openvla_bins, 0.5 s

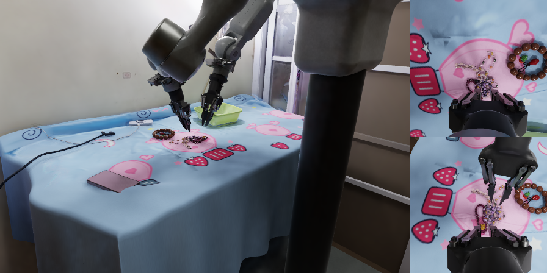R -1 -51 1086, -28 96 -1, -76 -21 61, 17. L -67 -31 1061, 25 83 51, -60 -28 75, 21. Camera 391, 0 -94 -35

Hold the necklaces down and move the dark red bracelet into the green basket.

126 136 116 127 113 125 52 129 129 127 128 128 127 59
